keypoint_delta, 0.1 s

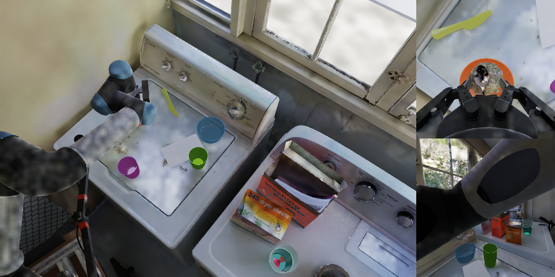R -312 1163 730, 0 100 1, 14 1 -99, 72. Camera 1227, 0 89 46, 100 0 0

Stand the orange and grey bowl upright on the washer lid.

R499512500498500511501498486
